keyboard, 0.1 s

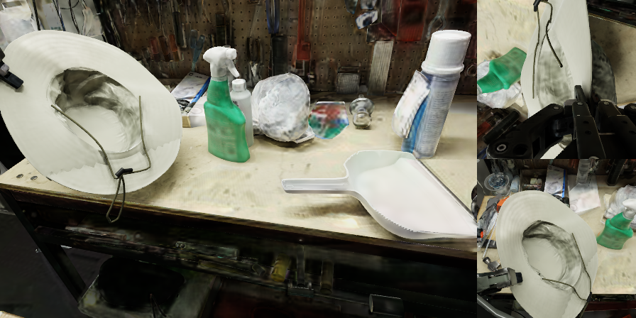R -419 162 526, 56 81 17, -83 54 14, 8. Camera 430, -5 57 82, 100 9 0

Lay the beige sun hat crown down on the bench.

> a3 f14 w3 k1 e1 l2 x8
